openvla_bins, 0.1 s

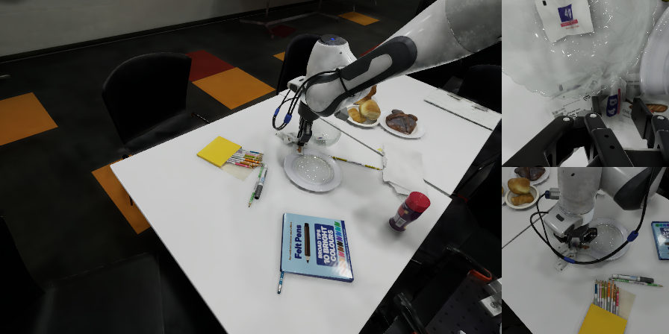R 174 -97 917, -8 63 77, -10 76 -64, 37. Camera 603, 9 -70 -71

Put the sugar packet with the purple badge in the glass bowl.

128 128 128 128 128 128 107
